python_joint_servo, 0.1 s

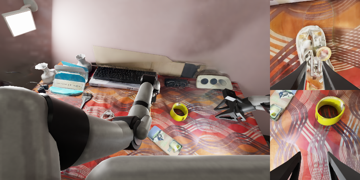R joints -1 89 -21 -104 31 -12 -54, 419 -331 143, 17 63 -76, 96 -26 0, 41. L joints -9 -27 -5 -65 -20 65 2, 580 -17 37, 33 -6 -94, -24 -97 -2, 24. Torso joints 686. Base. Camera 66 58 667, 69 0 -72, 0 -100 0
right.servo_j([-0.026, 1.562, -0.364, -1.809, 0.542, -0.205, -0.939])
right.gripper.move(0.041)
left.servo_j([-0.153, -0.479, -0.095, -1.129, -0.358, 1.137, 0.035])
left.gripper.move(0.024)
torso.move(0.686)
base.move(0.000, 0.000, 0.000)

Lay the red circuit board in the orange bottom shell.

right.gripper.move(0.040)
left.servo_j([-0.153, -0.479, -0.095, -1.129, -0.358, 1.136, 0.030])
